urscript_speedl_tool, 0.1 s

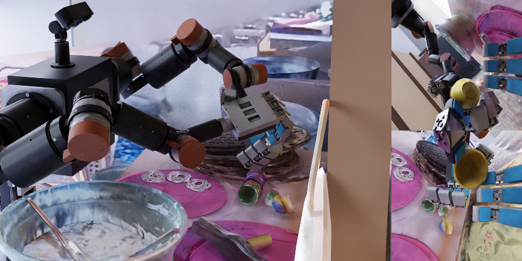R 162 556 1721, 3 77 64, -99 -7 12, 34, tips -99 -61 139, -104 -119 139, -73 -128 132, -40 -130 120. L 166 572 1738, -55 -38 -74, 1 89 -46, 59, tips -101 58 140, -110 132 141, -82 147 139, -52 158 135. Camera 825, 0 32 95, 100 0 0

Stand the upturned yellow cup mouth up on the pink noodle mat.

speedl(in_tool([0.002, 0.004, -0.026, 0.00, 0.00, 0.00]), a=5) # right
rq_move(198) # right
set_thumb([0.000, 0.000, 0.000]) # right
set_index([0.000, 0.000, 0.000]) # right
set_middle([0.000, 0.000, 0.000]) # right
set_ring([0.000, 0.000, 0.000]) # right
speedl(in_tool([0.019, -0.008, -0.021, 0.00, 0.00, 0.00]), a=5) # left
rq_move(144) # left
set_thumb([0.000, 0.000, 0.000]) # left
set_index([0.000, 0.000, 0.000]) # left
set_middle([0.000, 0.000, 0.000]) # left
set_ring([0.000, 0.000, 0.000]) # left
